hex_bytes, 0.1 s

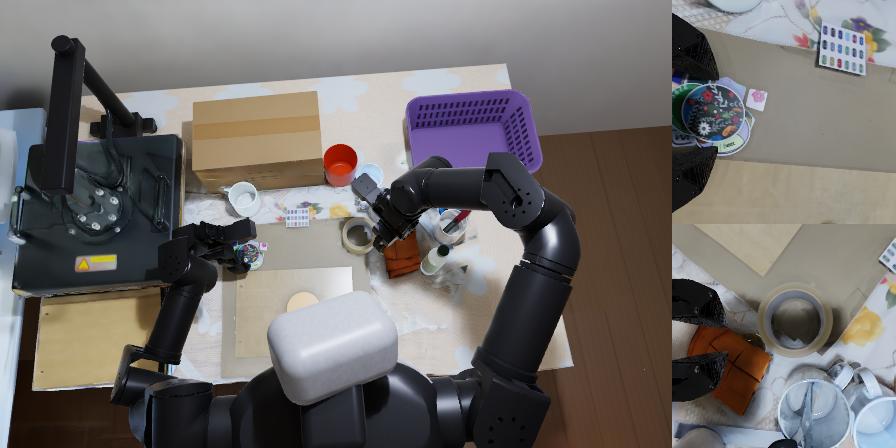R 123 1191 316, -1 100 0, 75 0 66, 24. L -259 1279 306, 34 94 6, 17 0 -99, 66. Camera 1296, -1 96 29, 100 1 0

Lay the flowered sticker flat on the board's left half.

800800800800800800BF47FE7FC8067F9804806691
